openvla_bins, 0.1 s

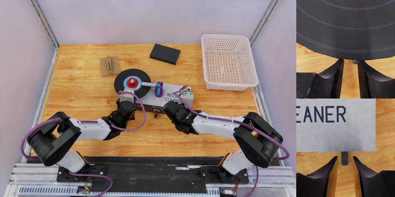R 154 83 1019, 13 -28 95, 99 14 -10, 25. L -91 43 1028, 14 -50 85, 99 14 -8, 24. Camera 974, 0 -50 -87

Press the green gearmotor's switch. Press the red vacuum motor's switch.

126 127 128 128 128 128 72 127 128 128 128 128 128 72
